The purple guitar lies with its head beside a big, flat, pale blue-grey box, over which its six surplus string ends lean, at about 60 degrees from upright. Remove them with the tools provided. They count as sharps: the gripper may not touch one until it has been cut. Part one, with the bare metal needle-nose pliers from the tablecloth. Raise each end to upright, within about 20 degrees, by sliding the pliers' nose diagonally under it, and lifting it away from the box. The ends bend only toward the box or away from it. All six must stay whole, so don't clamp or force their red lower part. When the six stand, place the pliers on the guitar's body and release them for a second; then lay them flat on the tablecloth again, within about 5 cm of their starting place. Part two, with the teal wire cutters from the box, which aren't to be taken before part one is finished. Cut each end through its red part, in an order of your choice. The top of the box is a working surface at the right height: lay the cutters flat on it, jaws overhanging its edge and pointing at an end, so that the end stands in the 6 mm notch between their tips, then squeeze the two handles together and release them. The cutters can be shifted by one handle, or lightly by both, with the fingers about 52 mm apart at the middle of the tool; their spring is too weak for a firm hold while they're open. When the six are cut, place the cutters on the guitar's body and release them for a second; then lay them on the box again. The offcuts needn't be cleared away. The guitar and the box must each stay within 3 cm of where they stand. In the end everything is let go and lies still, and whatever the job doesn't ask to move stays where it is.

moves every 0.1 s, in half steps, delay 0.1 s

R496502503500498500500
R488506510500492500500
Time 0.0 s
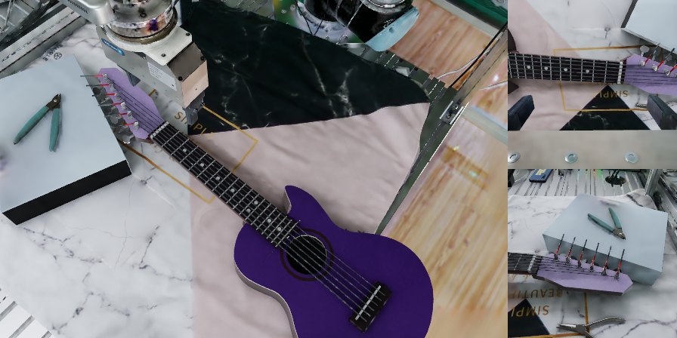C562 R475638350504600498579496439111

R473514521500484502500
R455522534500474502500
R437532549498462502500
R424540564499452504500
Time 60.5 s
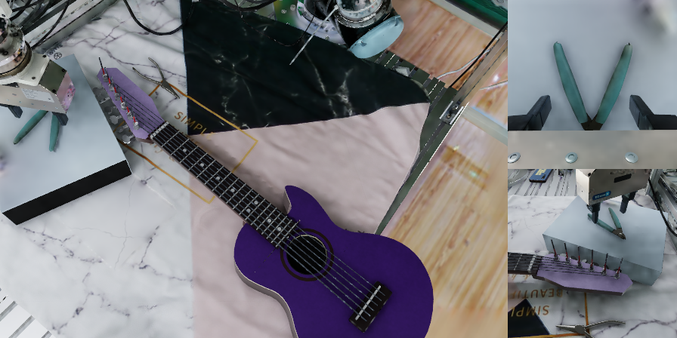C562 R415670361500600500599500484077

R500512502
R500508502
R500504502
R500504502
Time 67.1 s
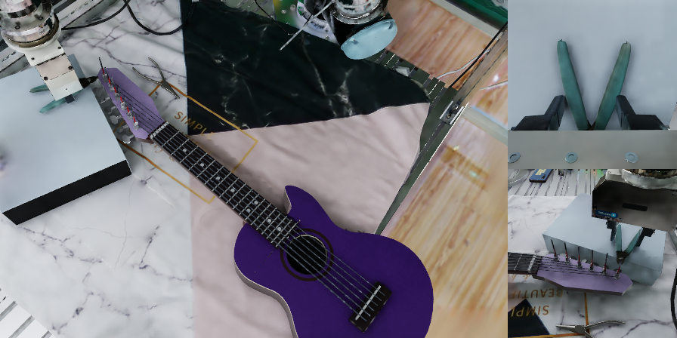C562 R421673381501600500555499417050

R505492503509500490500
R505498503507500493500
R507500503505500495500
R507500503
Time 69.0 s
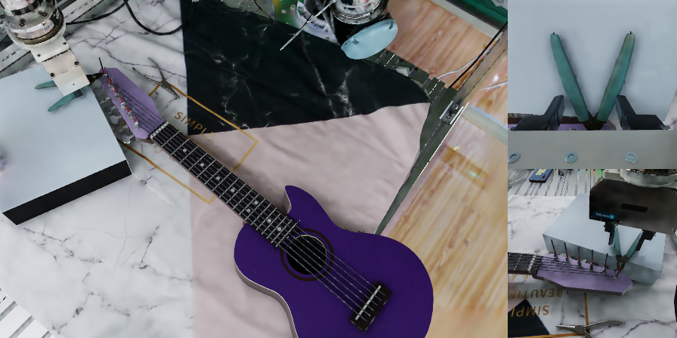C562 R425672383505600504555500417046

R498502502500500500478
R498502502500500500486
R498500502500500500486
R498500502500500500486
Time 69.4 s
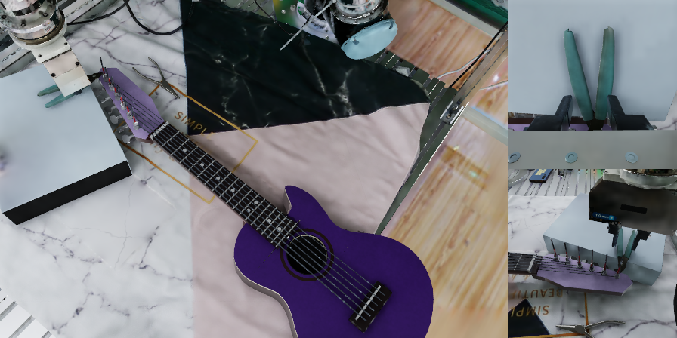C562 R425673383505600504555500417034

R496494501
R496486501
R491484497
R489484494
R483494487
R483502483
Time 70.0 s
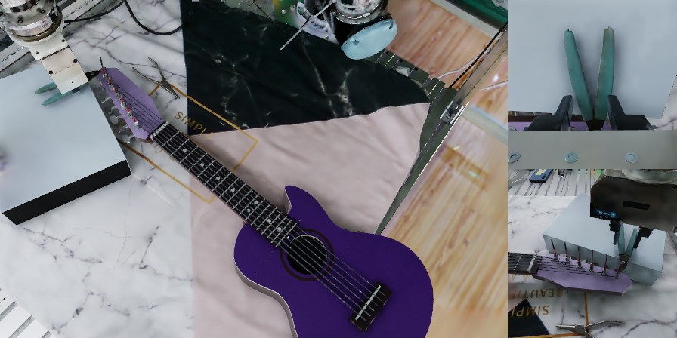C562 R424671383505600504555500417034

R485506482
R488512480
R492516479
R495514483
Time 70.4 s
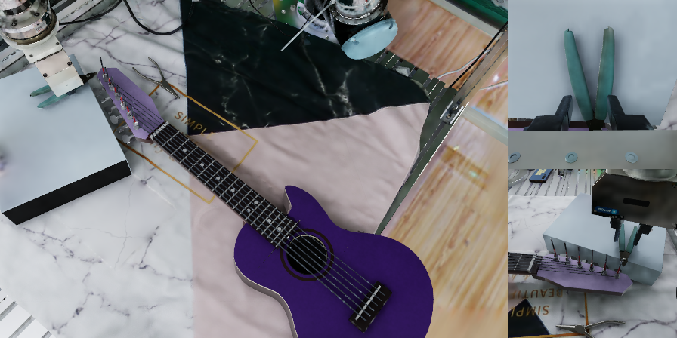C562 R422672382505600504555500417034

R496510487495498507490
R496506490492494512490
R499506492491494510518
R499506494493494507518
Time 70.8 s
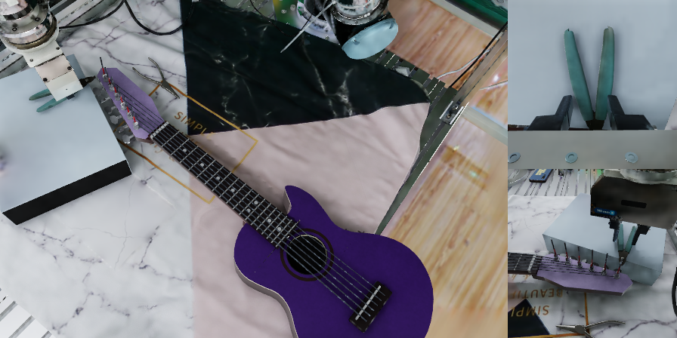C562 R422673381504600503556501417034

R499506496497496505514
hold
hold
hold
